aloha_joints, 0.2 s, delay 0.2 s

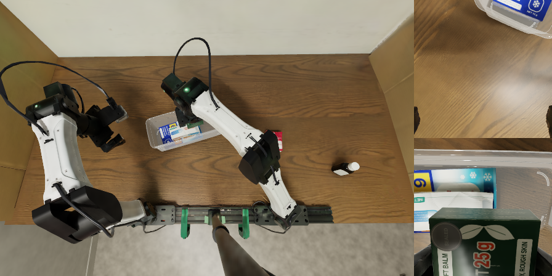R joints 46 132 130 -79 5 27, 352 80 143, 16 3 -99, 29 -96 1, 64. L joints 26 89 84 -78 14 77, 278 349 202, 21 -16 -96, -76 -65 -5, 94. Camera 42 19 838, 32 1 -95, 0 -100 -1
[0.457, 1.552, 1.468, -1.359, 0.252, 1.342, 1.00, 0.797, 2.308, 2.275, -1.387, 0.092, 0.466, 0.68]

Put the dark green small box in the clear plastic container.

[0.457, 1.552, 1.468, -1.359, 0.252, 1.342, 1.00, 0.798, 2.290, 2.272, -1.370, 0.106, 0.478, 0.66]
